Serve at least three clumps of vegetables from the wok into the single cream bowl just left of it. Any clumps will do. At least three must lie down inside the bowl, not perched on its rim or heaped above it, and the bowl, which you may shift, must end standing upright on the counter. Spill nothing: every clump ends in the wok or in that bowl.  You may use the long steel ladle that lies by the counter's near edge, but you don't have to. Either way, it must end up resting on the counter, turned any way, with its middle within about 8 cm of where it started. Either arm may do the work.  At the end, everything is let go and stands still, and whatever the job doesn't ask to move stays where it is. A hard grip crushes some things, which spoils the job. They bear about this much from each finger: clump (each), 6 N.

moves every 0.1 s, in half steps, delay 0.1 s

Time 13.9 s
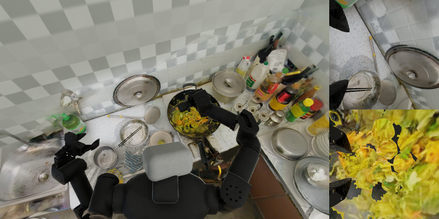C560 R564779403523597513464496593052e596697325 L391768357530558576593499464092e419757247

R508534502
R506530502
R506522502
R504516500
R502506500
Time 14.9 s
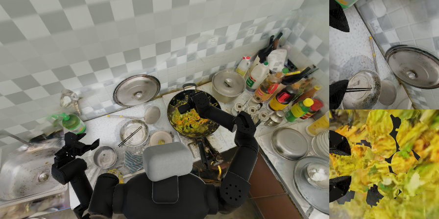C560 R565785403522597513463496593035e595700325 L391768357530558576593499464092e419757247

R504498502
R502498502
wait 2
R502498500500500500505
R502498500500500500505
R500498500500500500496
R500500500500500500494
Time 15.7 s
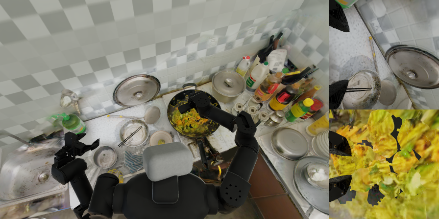C560 R565785403523597513463496593037e595700325 L391768357530558576593499464092e419757247

R500500500500500500495
hold
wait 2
R496482496
R490464494
R471428484502498504500
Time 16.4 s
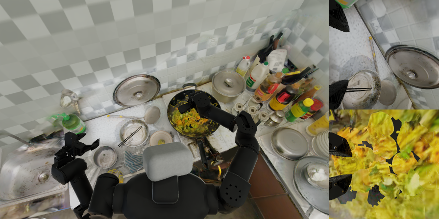C560 R564782402523597513463496593033e596698325 L391768357530558576593499464092e419757247

R451404475502496506500
R424398462504492508500
R406406451505488510500
R393426438505486512500
R389440434503486512500
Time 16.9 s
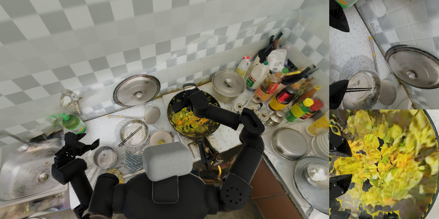C560 R546760391515597517458491591033e596691325 L391768357530558576593499464092e419757247

R382460428501486512500
R376472428499486510500
R376488424498488508500
R374494424496488508500
R378518426496488506500e420498530
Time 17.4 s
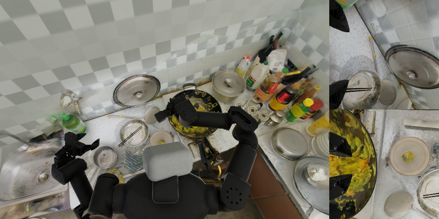C560 R517754373505598517451488586033e587691329 L391768357530558576593499464092e419757247

R383538428496490506500e417508526
R425582448494492502500
R456618468492494500500
R489644483490500497500
R499642490490500497500
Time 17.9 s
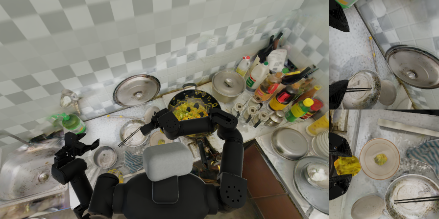C560 R499775363502599513447490584033e573699333 L391768357530558576593499464092e419757247

R508624496490502495500
R506604496492500496500
R500570496
R502548496e495536488
R498522498e498522492
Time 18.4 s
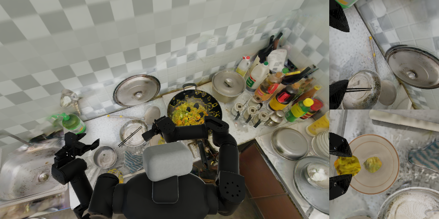C560 R501797363504600509446495584033e571711330 L391768357530558576593499464092e419757247

R498508496
R496500498
hold
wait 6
R502510500
R506520502
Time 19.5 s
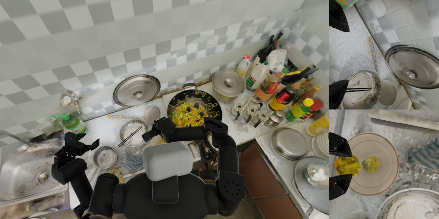C560 R500799363504600508447496584033e570715329 L391768357530558576593499464092e419757247

R510544505
R514562507
R516566505
R510558503
R504540500
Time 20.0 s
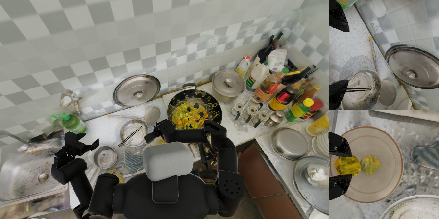C560 R502812365504600508447495585033e570719327 L391768357530558576593499464092e419757247

R502528498e497524488
R500512500500500500519e500516492
R500504498498502502519
R500498500500500500515
R502500502500500500506
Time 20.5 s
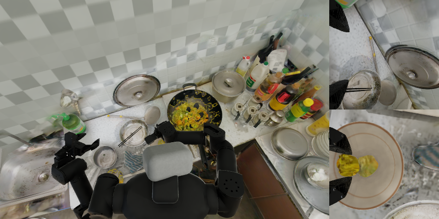C560 R502815364504600507447496585050e569722325 L391768357530558576593499464092e419757247

hold
hold
hold
R500480500
R498460498
R492414500
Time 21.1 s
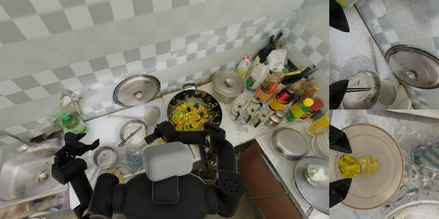C560 R502812364504600507447496585051e570720326 L391768357530558576593499464092e419757247

R492382500504500500500
R486358503508498502500
R486354499508498504500e515438521
R488350501508498504500e513432519
R490352501508498504500
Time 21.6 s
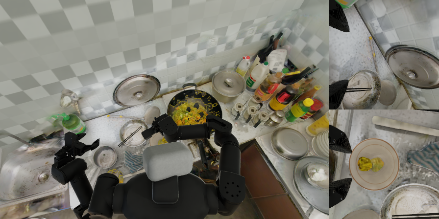C560 R500779362503599510447493585051e575706330 L391768357530558576593499464092e419757247

R515360523510492503500
R542372542510486501500
R581418570508480496500e581430482
R602458585506476496500e590450471
R621490594504476494500
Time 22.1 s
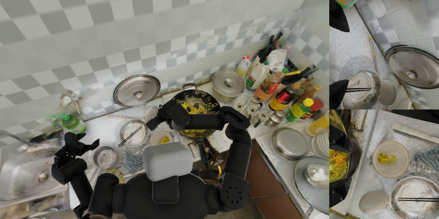C560 R513755373502599516434489574051e587691330 L391768357530558576593499464092e419757247

R621504592502474492500
R620524588502472492500
R620538588502472492500
R616558580501470490500
R608570576501470490500
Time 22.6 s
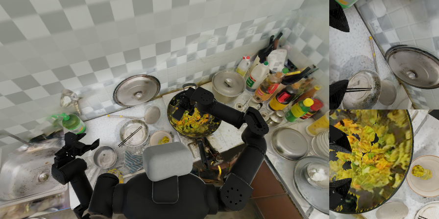C560 R541761395503598520414492551051e599689324 L391768357530558576593499464092e419757247

R585578558501478490500
R562578545500484492500e475534513
R527562523498490496500e477534511
R511546513
R496520506
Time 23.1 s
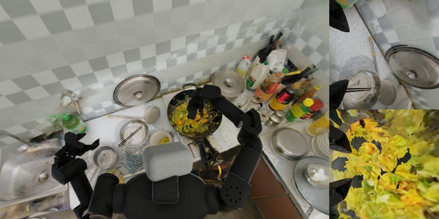C560 R555777406505598520408497539051e596694325 L391768357530558576593499464092e419757247

R498508502
hold
hold
R496502498
R496502498
hold
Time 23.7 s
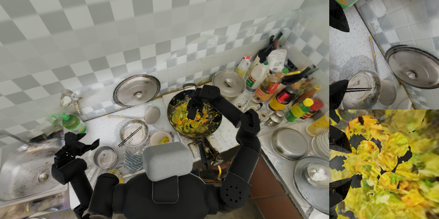C560 R555778406505598520408497539051e595695325 L391768357530558576593499464092e419757247

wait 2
R500506500
R502512498
R502524500498500500500
R504534502
R504534502
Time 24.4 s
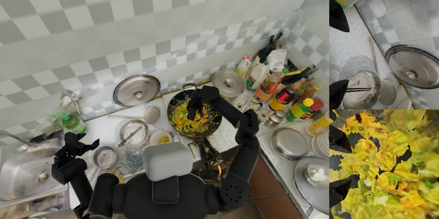C560 R554782406505598520408497539051e594696326 L391768357530558576593499464092e419757247

R504532502
R504522504
R502514502
R502504500
R500500498
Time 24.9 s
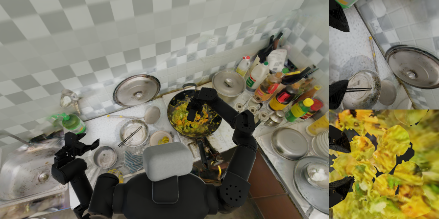C560 R555787407505598519408497539051e592698327 L391768357530558576593499464092e419757247

R502494498498500500480
R502490498498500500480
R502492502500500500484
R500496502500500500494
hold
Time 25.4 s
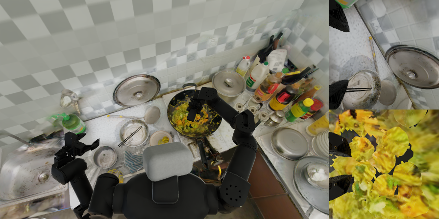C560 R555786406505598518408498539034e592698327 L391768357530558576593499464092e419757247

hold
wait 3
R500480496
R496460492
R479424481502506502500
R464400466502512504500
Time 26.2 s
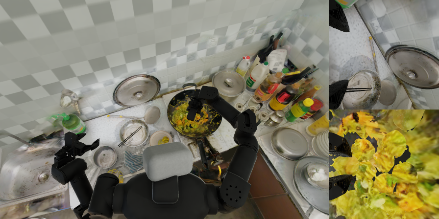C560 R554779404506598518409498541033e594696326 L391768357530558576593499464092e419757247

R431398448502520508500
R413408440502526508500
R394428427500526508500e498508500
R390440424499528510500e481512511
R380464416499528510500
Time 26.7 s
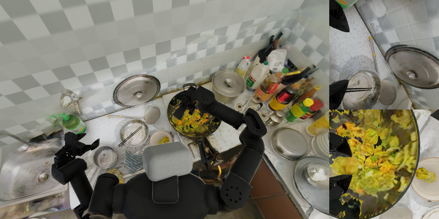C560 R533757389504598517423492563033e596693325 L391768357530558576593499464092e419757247

R378476412500524508500
R379490408500520506500
R381498408500522506500
R386522410498520506500e404494533
R390540412496518504500e394494529
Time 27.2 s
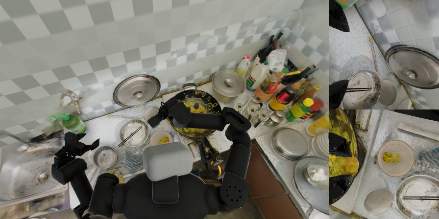C560 R504755367501599515441488580033e581697331 L391768357530558576593499464092e419757247

R427580440496512500500
R450618459494506500500
R487644479490506497500
R497646486490502495500
R504626494492502496500e487564481
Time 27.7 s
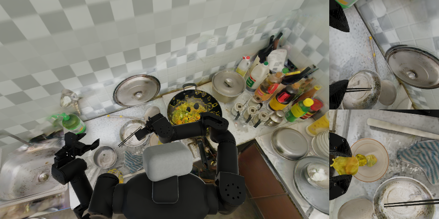C560 R493782359503599511447492584033e566706332 L391768357530558576593499464092e419757247

R502608492494500498500
R500572496
R502552494496502498500
R498524498
R500510498
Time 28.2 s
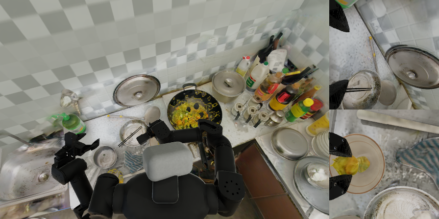C560 R493798358504600507447496585033e564716329 L391768357530558576593499464092e419757247

hold
hold
R494510496
R488520491
R479542485
R473558481
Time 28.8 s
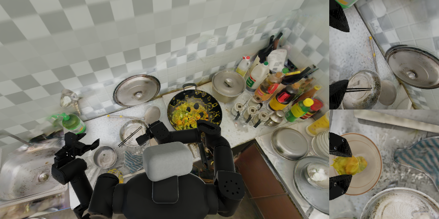C560 R490802357504600508448495585033e562719328 L391768357530558576593499464092e419757247

R479564479
R487560485
R496544494
R498528496e497526484
R498512498500498500518e501518488
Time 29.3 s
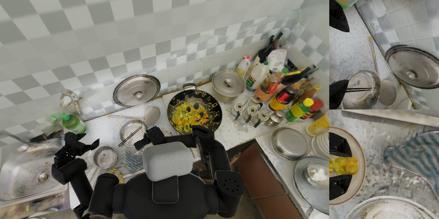C560 R487814355504600508447495585033e557725325 L391768357530558576593499464092e419757247

R498506496498500500518
R500500500500500500515
R500498500500500500506
hold
hold
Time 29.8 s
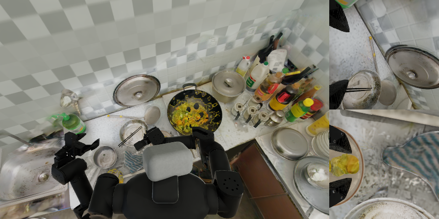C560 R487815354504600507447496585051e557726324 L391768357530558576593499464092e419757247

hold
R504480502
R508460504
R511420513502500502510
R513390515502500502510
R509382514502500502524
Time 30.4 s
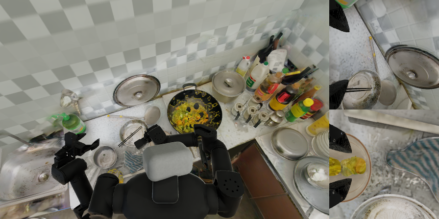C560 R489801355504600507447497585058e560721327 L391768357530558576593499464092e419757247

R505390512502500500519
R502422508502500500522
R500448506502500500513
R502478500500500500508
R502492502
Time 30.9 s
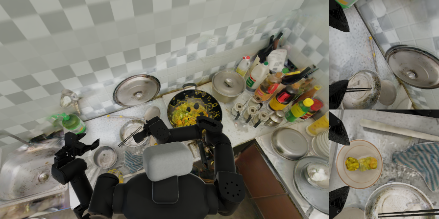C560 R490784356504600507447496585084e563711331 L391768357530558576593499464092e419757247

hold
hold
hold
hold
hold
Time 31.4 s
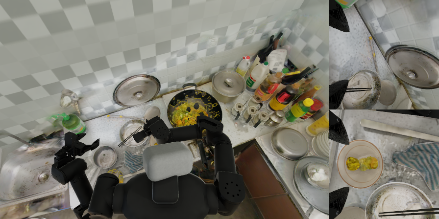C560 R490784356504600507447496585085e563710331 L391768357530558576593499464092e419757247

hold
hold
hold
hold
hold
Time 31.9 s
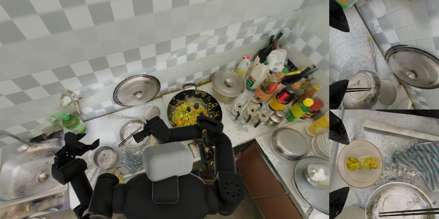C560 R490784356504600507447496585085e563710331 L391768357530558576593499464092e419757247

hold
hold
hold
hold
hold
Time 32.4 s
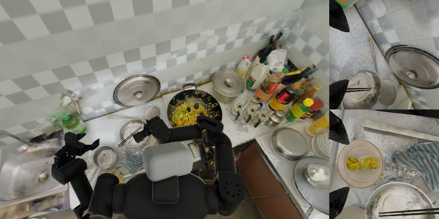C560 R490784356504600507447496585085e563710331 L391768357530558576593499464092e419757247

done
